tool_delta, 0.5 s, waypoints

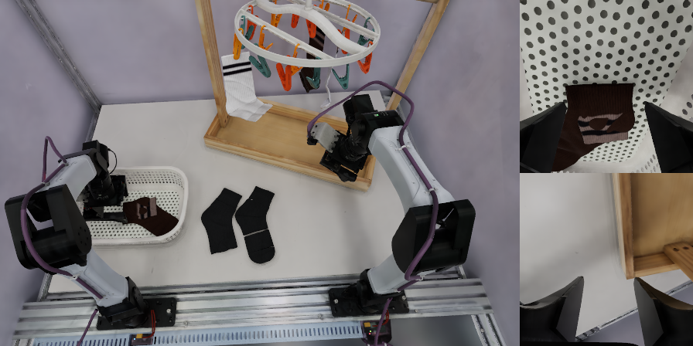R 225 729 458, -19 95 26, 44 -16 89, 55. L -437 850 405, -24 97 -3, -18 -1 98, 85. Camera 888, -2 85 52, 100 2 0

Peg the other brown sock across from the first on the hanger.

R462541548516483490501 L500500500500500500501
